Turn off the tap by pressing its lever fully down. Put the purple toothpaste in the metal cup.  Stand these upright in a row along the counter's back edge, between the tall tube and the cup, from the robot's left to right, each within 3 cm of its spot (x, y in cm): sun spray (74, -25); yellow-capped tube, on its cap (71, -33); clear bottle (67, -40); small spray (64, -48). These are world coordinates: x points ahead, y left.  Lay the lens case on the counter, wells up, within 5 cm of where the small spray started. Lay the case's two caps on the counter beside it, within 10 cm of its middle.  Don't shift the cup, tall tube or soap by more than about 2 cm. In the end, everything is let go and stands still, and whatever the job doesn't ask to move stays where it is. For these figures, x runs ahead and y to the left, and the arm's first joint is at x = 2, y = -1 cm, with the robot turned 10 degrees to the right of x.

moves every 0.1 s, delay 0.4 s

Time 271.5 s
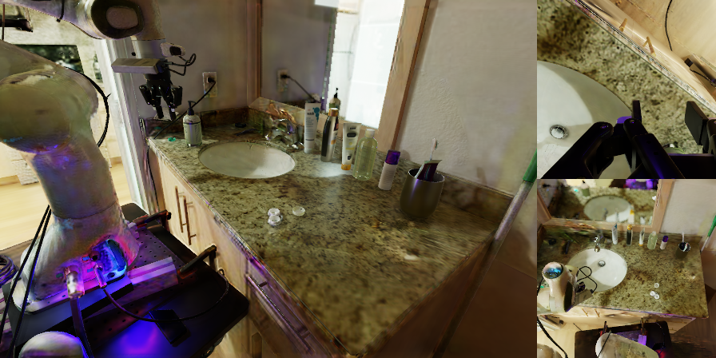C526 R417554465504600509405501531045e347470362

R467522553500499501500
R473522556500498501500e508508549
R477523558e508514552
R486523561499499501500
R493523562499498501500
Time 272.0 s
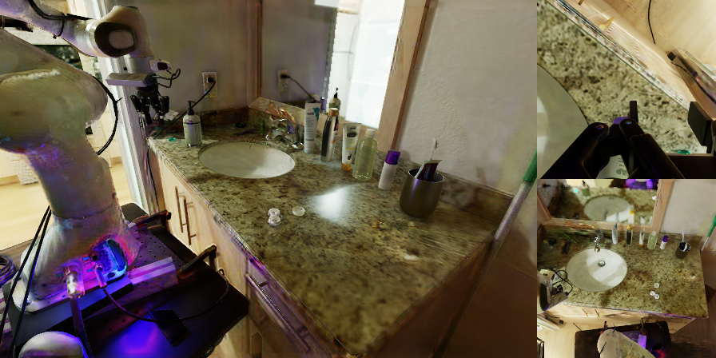C526 R398566489503600508404501529051e350469378

R505522558
R512517552
R513509535500499501500
R511505524
R503500511
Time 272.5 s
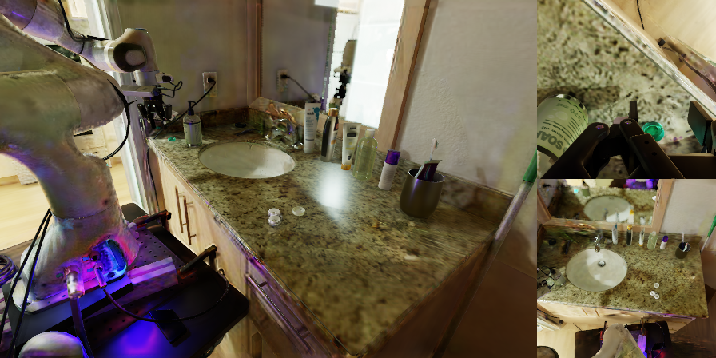C526 R390578515503600507404501526051e353477402

R498499505
R497498502
R499497501
R500497502
R499497502
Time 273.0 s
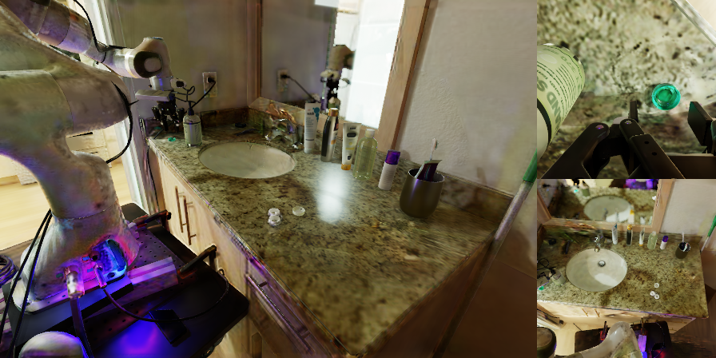C526 R396584531502600506403500525051e359486417

R498498501
hold
hold
hold
hold
hold
